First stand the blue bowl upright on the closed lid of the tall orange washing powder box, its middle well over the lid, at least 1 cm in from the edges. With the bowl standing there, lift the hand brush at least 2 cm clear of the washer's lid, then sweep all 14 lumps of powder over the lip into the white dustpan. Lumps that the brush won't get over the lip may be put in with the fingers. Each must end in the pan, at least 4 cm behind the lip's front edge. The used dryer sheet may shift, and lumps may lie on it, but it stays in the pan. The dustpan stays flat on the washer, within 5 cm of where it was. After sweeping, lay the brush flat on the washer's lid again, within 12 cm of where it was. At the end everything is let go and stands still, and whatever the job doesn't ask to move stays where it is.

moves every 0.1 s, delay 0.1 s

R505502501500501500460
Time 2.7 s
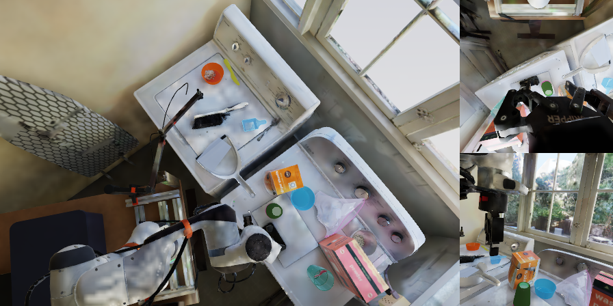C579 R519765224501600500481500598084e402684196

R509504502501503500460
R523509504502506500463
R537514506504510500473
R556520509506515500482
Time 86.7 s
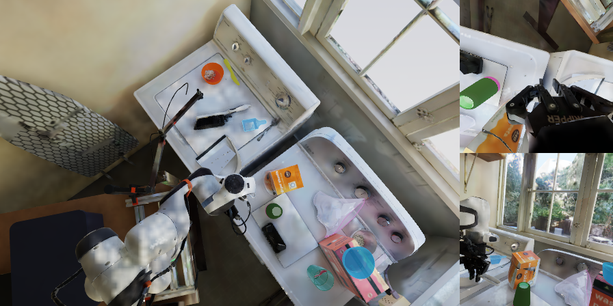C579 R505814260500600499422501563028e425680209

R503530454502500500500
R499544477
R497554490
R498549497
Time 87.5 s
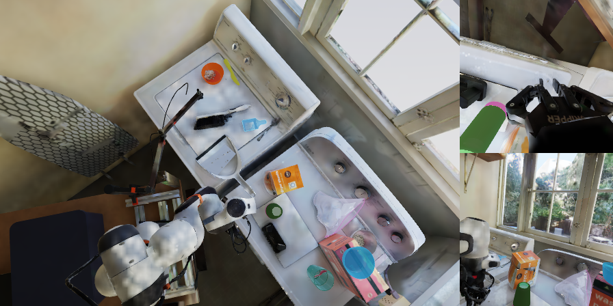C579 R505832248500600500422500563028e437681211

R503502503
R503501503
R503501502
R503501502
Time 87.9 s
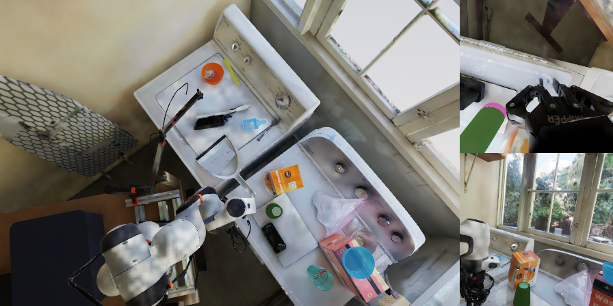C579 R505833248500600500422500562028e438681211

R502502501
R501502501
hold
hold
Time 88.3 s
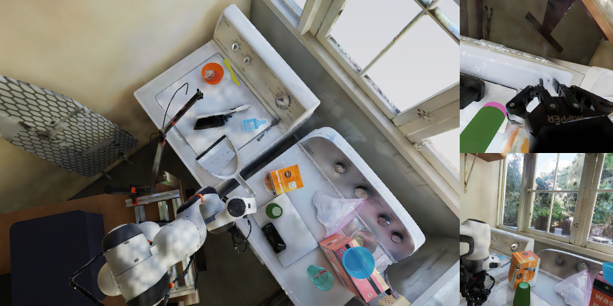C579 R506833248500600500422500563028e439682211

hold
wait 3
R501500501
R501500503
R501501504
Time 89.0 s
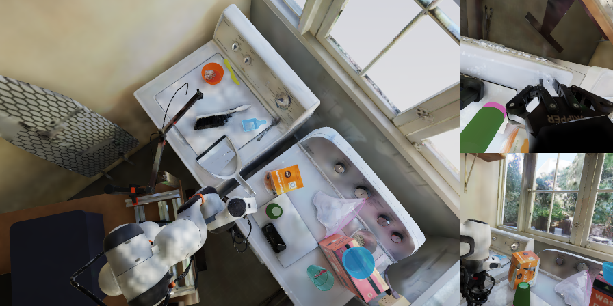C579 R506834249500600500422500563028e440682212

R502502505
R501505504
R501507503
R500509502
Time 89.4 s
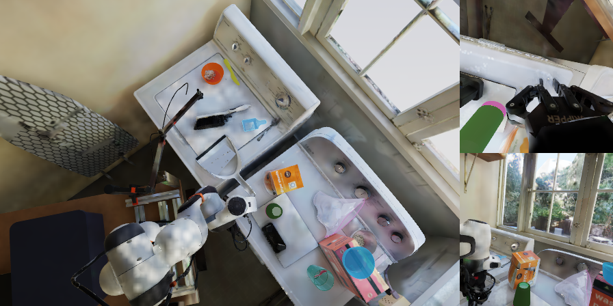C579 R507834250501600500422500563028e441682212

R500509501
R500510501
R500509501
R500510501
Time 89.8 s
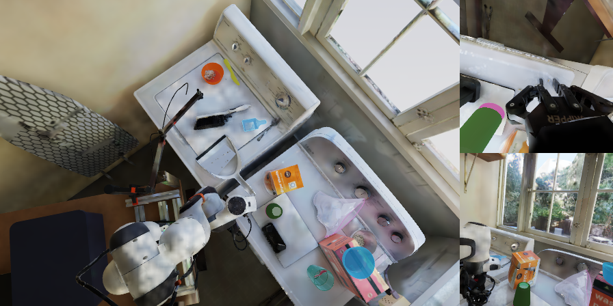C579 R507836250501600500422501562028e443682212

R499512500
R500500500500500500500
R500500500
hold
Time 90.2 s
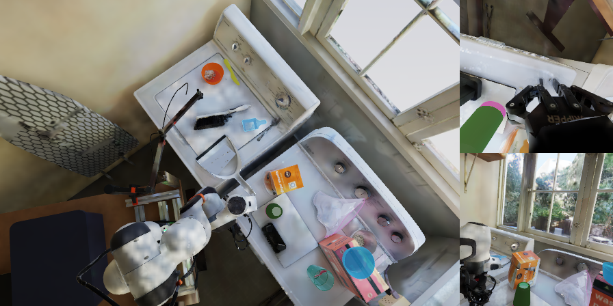C579 R508836250502600500422501562028e444682213

hold
R499501500500500500472
R499502500500500500472
R499502500500500500476
R499501500500500500486
